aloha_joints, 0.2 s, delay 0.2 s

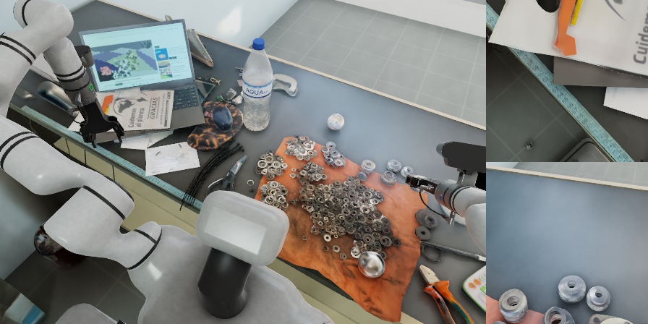R joints 29 69 -89 -103 -120 -72 199, 500 -262 68, 68 20 -71, 28 -96 0, 47. L joints -7 -26 81 75 74 107 -217, 208 496 102, 0 0 -100, 71 -71 0, 62. Camera -98 -88 711, 54 30 -79, 48 -88 -1
[-0.117, -0.458, 1.419, 1.311, 1.295, 1.869, -3.783, 0.99, 0.514, 1.213, -1.546, -1.790, -2.089, -1.263, 3.479, 0.75]

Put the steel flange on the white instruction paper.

[-0.117, -0.458, 1.419, 1.311, 1.295, 1.869, -3.783, 1.00, 0.532, 1.219, -1.558, -1.825, -2.081, -1.274, 3.487, 0.04]
